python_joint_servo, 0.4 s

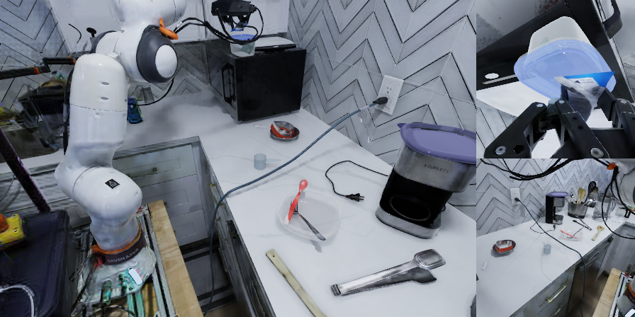R joints 30 22 6 -55 9 116 -19, 633 473 444, 39 49 -78, -78 62 1, 40. Camera 125 -547 544, 35 75 -56, 89 -45 -4
arm.servo_j([0.523, 0.376, 0.100, -0.957, 0.165, 2.021, -0.327])
arm.gripper.move(0.040)

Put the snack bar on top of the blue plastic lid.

arm.servo_j([0.525, 0.393, 0.103, -0.983, 0.169, 2.079, -0.350])
arm.gripper.move(0.000)
